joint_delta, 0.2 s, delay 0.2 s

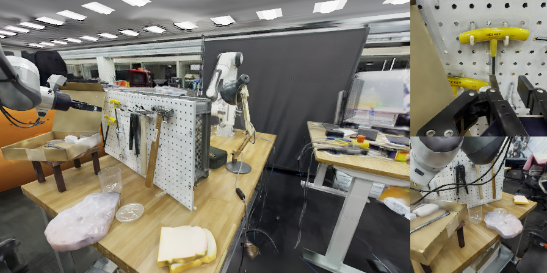R joints 31 25 16 -113 -108 122 -45, 615 396 332, 94 -15 -29, -17 -98 -3, 29. Camera 147 -439 464, 84 45 -30, 48 -88 3

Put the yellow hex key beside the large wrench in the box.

R511520491503455481512499
